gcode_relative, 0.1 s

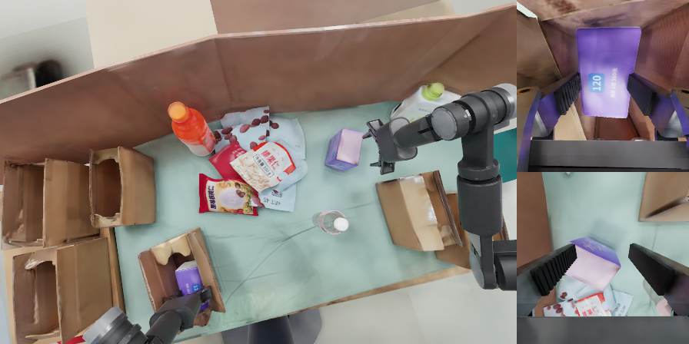R 581 -439 149, 5 -8 -100, -100 3 -5, 73. L 343 142 109, 1 0 -100, 3 100 0, 59. Camera 526 -94 868, 11 -4 -99, -27 -96 0

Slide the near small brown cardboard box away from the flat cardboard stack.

T1 G91 G1 X0.0 Y0.9 Z-0.4 A-0.1 B0.3 C1.3 S74.5
T2 G91 G1 X-0.5 Y-6.0 Z-0.3 A0.0 B0.0 C0.0 S52.2
